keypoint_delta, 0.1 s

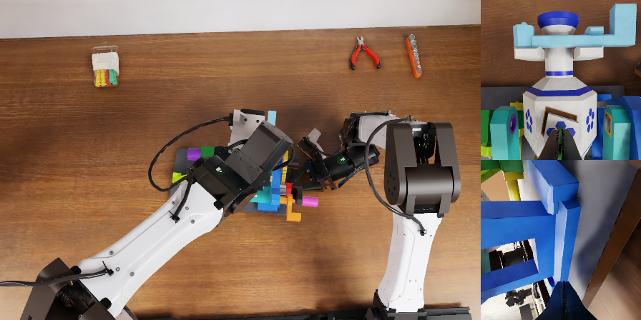R 125 875 278, -88 37 -30, 38 92 2, 0. L 13 728 297, 5 80 59, 99 1 -10, 3. Camera 906, 1 93 36, 100 -1 0

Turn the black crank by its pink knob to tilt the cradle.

R500500500 L499501502495500501504500499
